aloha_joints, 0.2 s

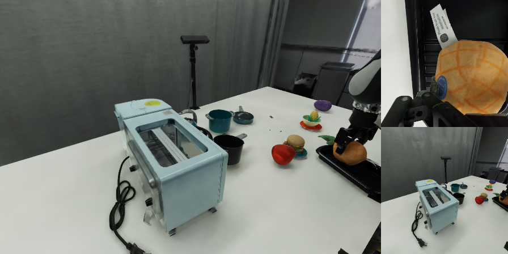R joints -5 18 -21 -145 22 161 -24, 388 -224 61, -1 1 -100, 38 93 1, 74. Camera 289 567 484, 70 -51 -50, -60 -80 -1
[-0.095, 0.310, -0.366, -2.534, 0.382, 2.807, -0.413, 0.89]

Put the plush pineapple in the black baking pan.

[-0.106, 0.334, -0.345, -2.530, 0.404, 2.836, -0.427, 0.41]
